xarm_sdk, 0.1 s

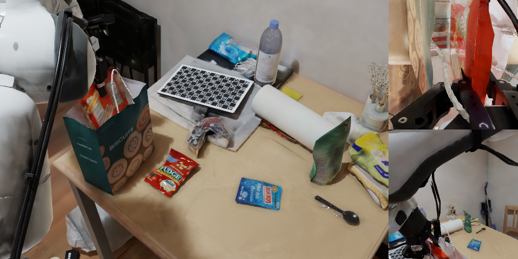R 442 365 293, -5 -45 -89, 18 -88 44, 24. Camera -8 -330 971, 54 44 -72, 64 -77 0
arm.set_servo_cartesian([442.0, 365.2, 293.1, 153.9, 7.4, 7.9])
arm.set_gripper_position(228)

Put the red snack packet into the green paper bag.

arm.set_servo_cartesian([444.8, 365.5, 281.2, 154.3, 6.4, 8.0])
arm.set_gripper_position(229)
